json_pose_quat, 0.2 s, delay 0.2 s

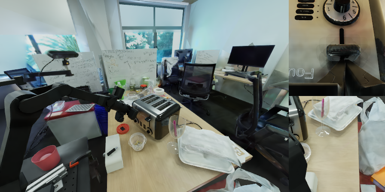R 502 240 137, 72 16 -67, -21 98 1, 0. Camera 297 -275 523, 45 78 -44, 86 -51 -4
{"arm": {"position": [0.502, 0.240, 0.137], "rotation": [0.402, -0.097, 0.909, 0.046], "gripper": 0.000}}

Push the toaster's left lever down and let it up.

{"arm": {"position": [0.501, 0.239, 0.118], "rotation": [0.396, -0.092, 0.913, 0.044]}}
